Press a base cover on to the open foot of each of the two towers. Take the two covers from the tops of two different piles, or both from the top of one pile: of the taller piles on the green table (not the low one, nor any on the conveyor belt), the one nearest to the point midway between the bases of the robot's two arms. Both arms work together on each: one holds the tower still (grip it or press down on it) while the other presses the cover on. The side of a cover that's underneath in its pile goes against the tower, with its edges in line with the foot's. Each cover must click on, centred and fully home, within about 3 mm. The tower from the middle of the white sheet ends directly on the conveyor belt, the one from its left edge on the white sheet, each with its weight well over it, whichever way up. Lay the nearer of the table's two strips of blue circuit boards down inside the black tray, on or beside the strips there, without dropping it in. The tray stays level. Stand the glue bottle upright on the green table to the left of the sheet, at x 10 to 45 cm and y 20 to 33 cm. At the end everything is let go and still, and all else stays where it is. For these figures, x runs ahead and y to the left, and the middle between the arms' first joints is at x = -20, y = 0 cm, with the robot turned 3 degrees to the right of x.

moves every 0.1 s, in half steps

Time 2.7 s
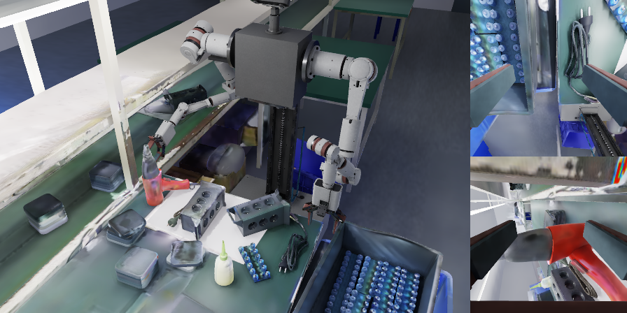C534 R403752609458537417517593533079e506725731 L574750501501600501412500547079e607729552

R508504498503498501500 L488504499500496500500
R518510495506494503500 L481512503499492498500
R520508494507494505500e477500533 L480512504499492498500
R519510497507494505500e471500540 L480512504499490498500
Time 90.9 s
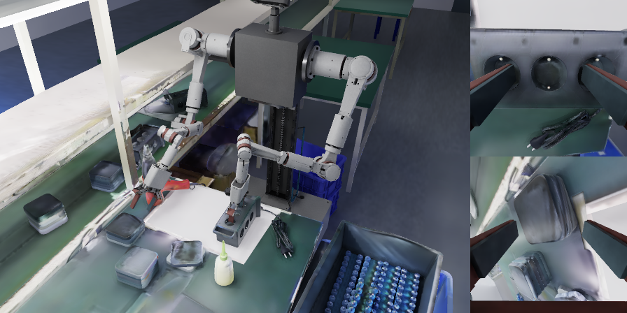C534 R403772550451577459559564549077e452742664 L500772543490599513542492590077e587722551

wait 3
L500492500
L501484497
L501480497
L501482497
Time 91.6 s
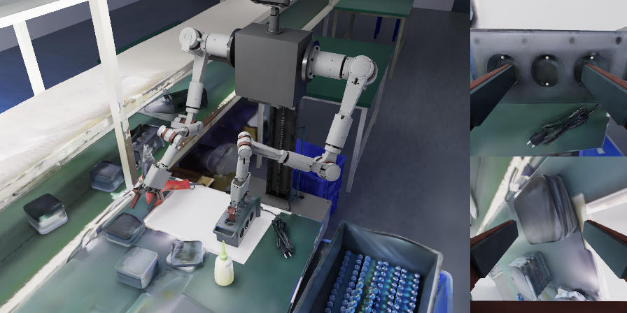C534 R403772550451577459559564549077e452742664 L500769543490599513542492590077e587722550

L501486497
L501488497
L499488498
L500490500
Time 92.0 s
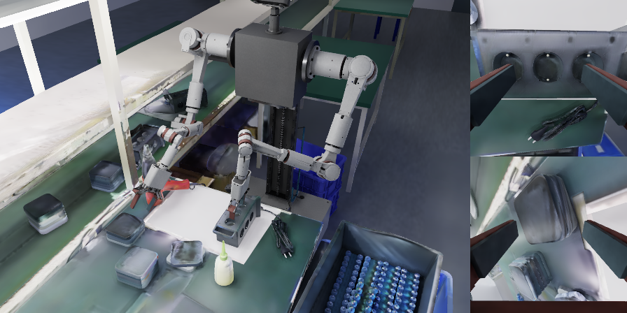C534 R403772550451577459559564549077e452742664 L500767542490599513542492590077e586721549

L500490500
L502490499e501490488
L499490498e502490487
L499492498
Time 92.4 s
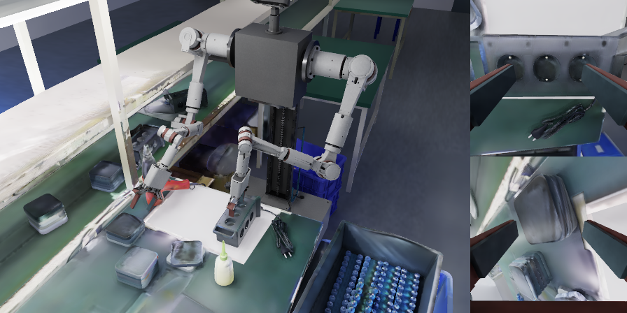C534 R403772550451577459559564549077e452742664 L500764543490599514543492590077e586720548

L501494497
L500494500
L500494500
L500494500
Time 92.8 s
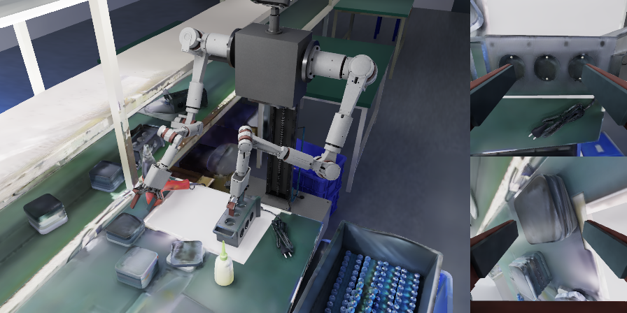C534 R403772550451577459559564549077e452742664 L500763543490599514543492590077e586719548

L500494500
L500496500
L502496499
L501494497
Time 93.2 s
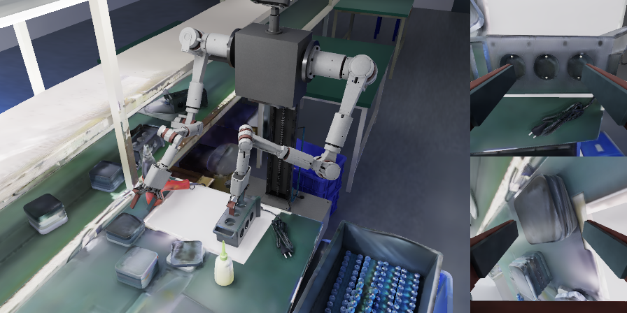C534 R403772550451577459559564549077e452742664 L500762543490599514543492590077e586719547

L499494498
L500496500
L500496500
L500496500
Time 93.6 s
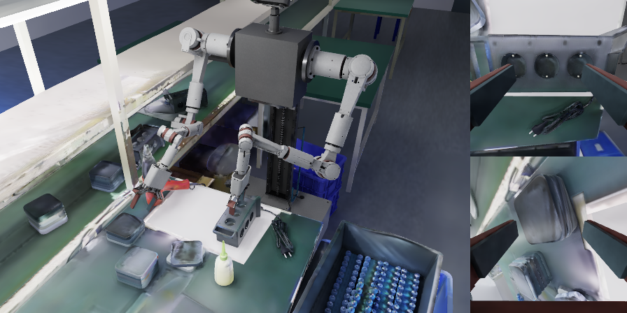C534 R403772550451577459559564549077e452742664 L500761542490599513543492590077e585719547

L499496498
L500496500
hold
hold
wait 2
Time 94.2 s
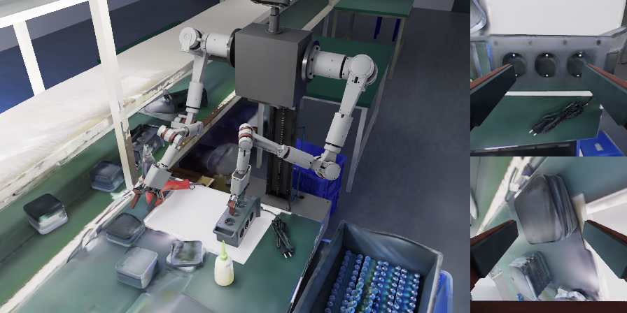C534 R403772550451577459559564549077e452742663 L500761542490599513543492590077e586719547

R494500492501504497485 L501500488500494504500
R487498484502508495485 L500502475500490509500
R485496481502510495490 L503504471501490511500
R486496478503510494500 L506502472499490512500
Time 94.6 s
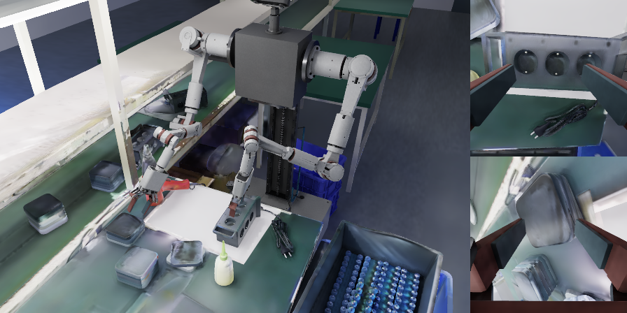C534 R400773547451579463564561546062e451739658 L500760537482598513537495593077e589720547

R490496481504508495500 L506502477498492510500
R488494482503508496485 L504502478500492509500
R487496480502508495485 L502502474501490511500
R484496479502508495490 L504502473499490512500
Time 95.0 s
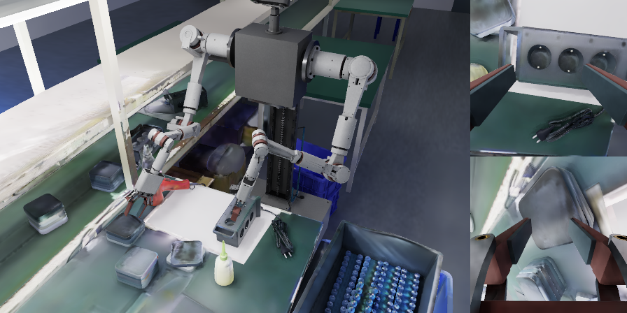C534 R397772543452582468569557543048e450735649 L500760532473596511531498595077e595723547

R484496479503508494500 L504504473499490512500
R489496483502508495500 L502504478500492509500
R488494482502508495485 L504502478500492509500
R485496481504508495485e476474463 L505502475499492512500
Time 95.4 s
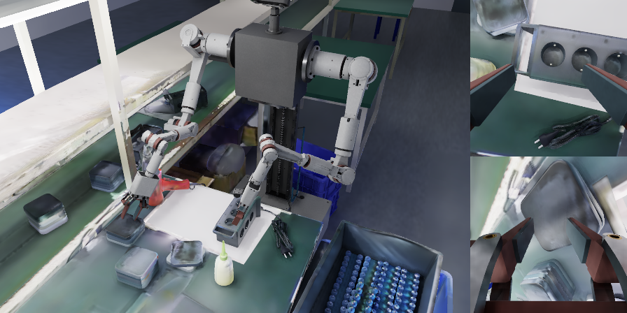C534 R394772539454585473575553540038e448731642 L500761527464593509524500597077e601725548

R484496479504508495490e474472464 L504504473499490512500
R482494478503508494500 L504504473501490511500
R486494482502508495500 L505502479500494509500
R488496482503508496485 L503502480500492509500
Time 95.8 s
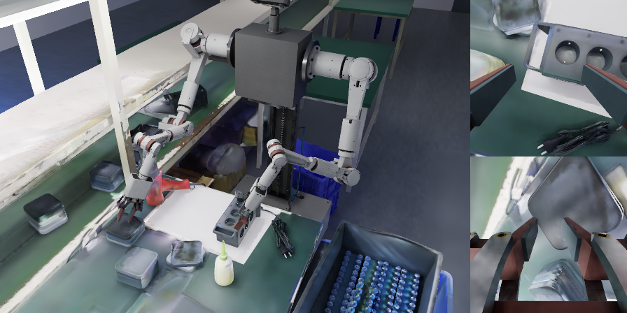C534 R391771535456587478579549536030e443725635 L501761521456590506518502598077e606728550

R487498480503508496485 L502504474501490511500
R486496478502508495491 L504504473499490512500
R486498478503508494500 L504504473499490512500
R488496482503506496500 L501504481500494509500
